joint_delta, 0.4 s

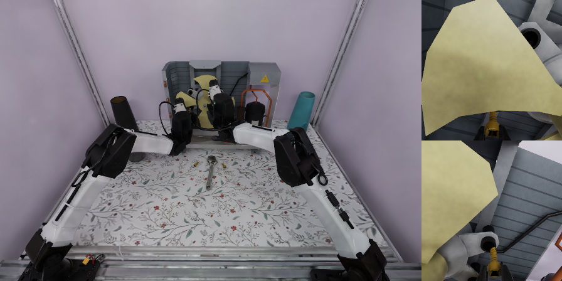R joints 39 148 126 24 40 -20, 610 -49 246, 100 -2 3, -3 -94 33, 13. L joints -34 147 106 39 -34 -19, 613 96 161, 100 0 -1, 0 -95 31, 13. Camera -176 -38 661, 77 4 -64, 4 -100 -1

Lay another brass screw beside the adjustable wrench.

R499503504502501498496 L501504501511505501497
